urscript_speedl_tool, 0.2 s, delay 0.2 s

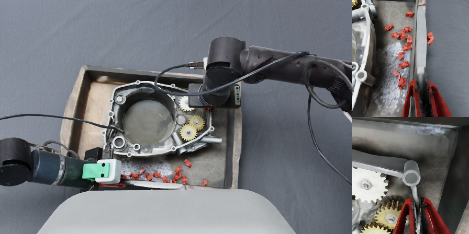R 107 791 297, 0 100 0, 100 0 1, 5. L -89 797 133, 75 66 -4, -5 0 -100, 11. Camera 885, 4 94 33, 100 -4 0

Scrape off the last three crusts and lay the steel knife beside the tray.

speedl(in_tool([0.000, 0.000, 0.000, 0.00, 0.00, 0.00]), a=5) # right
rq_move(255) # right
speedl(in_tool([0.039, 0.006, -0.029, 0.00, 0.00, 0.00]), a=5) # left
rq_move(255) # left
